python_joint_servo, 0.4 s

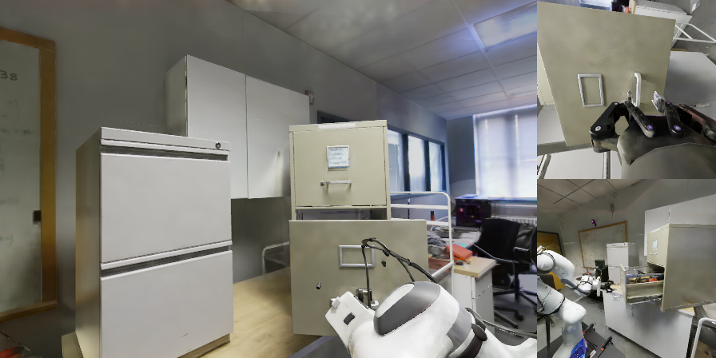R joints 7 -33 20 -165 -88 116 43, 433 -51 218, 65 -74 -18, -12 13 -98, 53. Camera 46 512 526, 80 -60 3, -59 -80 -3
arm.servo_j([0.127, -0.568, 0.351, -2.888, -1.528, 2.024, 0.745])
arm.gripper.move(0.053)

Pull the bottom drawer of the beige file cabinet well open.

arm.servo_j([0.122, -0.571, 0.346, -2.887, -1.527, 2.026, 0.733])
